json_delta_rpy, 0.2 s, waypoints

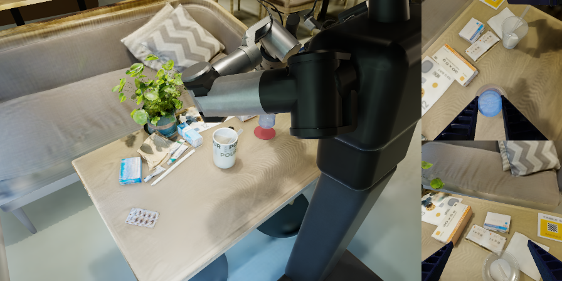R 439 -304 256, 78 25 -57, 28 -96 -3, 103. L 355 -91 259, 37 -49 -78, -80 -60 0, 32. Camera -254 653 839, 58 -44 -68, -61 -79 -1

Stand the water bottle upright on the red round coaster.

{"left": {"position": {"x": -2.1, "y": -0.8, "z": -19.4}, "rotation": {"roll": 0.3, "pitch": 0.2, "yaw": -0.2}, "grip": 0.20}}
